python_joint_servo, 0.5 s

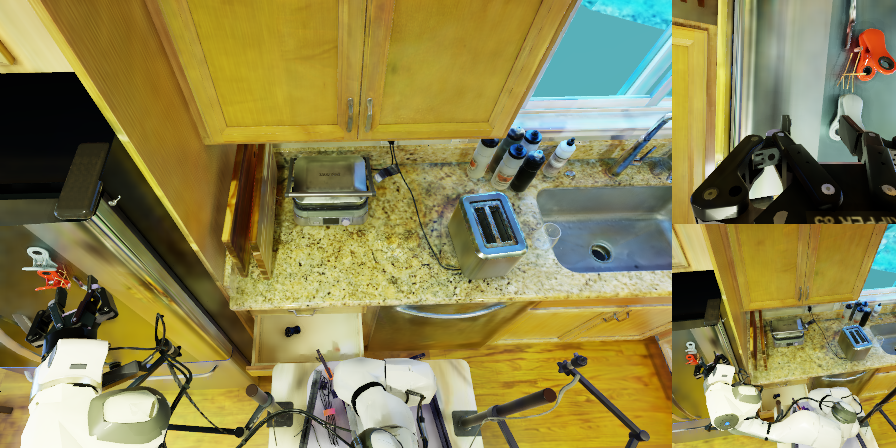R joints -4 -50 62 -93 -12 124 51, 588 -113 717, 33 -91 -25, 93 35 -6, 47. Camera 126 175 1414, -1 -51 -86, -100 3 0
arm.servo_j([-0.064, -0.874, 1.091, -1.623, -0.207, 2.168, 0.897])
arm.gripper.move(0.047)

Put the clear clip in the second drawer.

arm.servo_j([-0.393, -0.861, 1.314, -1.221, -0.176, 1.958, 0.980])
arm.gripper.move(0.046)
